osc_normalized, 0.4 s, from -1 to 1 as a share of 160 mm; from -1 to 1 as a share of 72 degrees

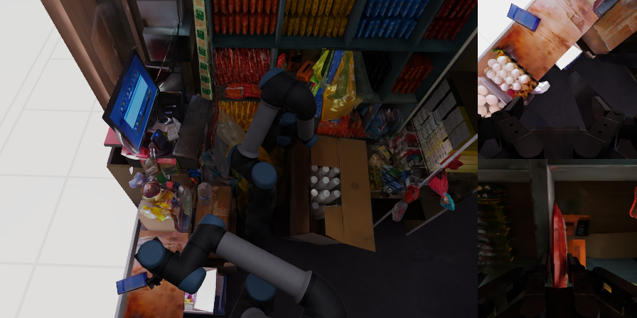R -148 -828 407, -14 -99 0, 0 0 100, 22. L 337 237 658, 2 -1 -100, -65 -76 -1, 85. Camera 77 434 1805, 3 -51 -86, -100 -7 0

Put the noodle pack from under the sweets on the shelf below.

[0.016, 0.038, 0.131, 0.000, 0.000, 0.000, 0.50, 0.000, 0.000, 0.000, 0.000, 0.000, 0.000, -1.00]
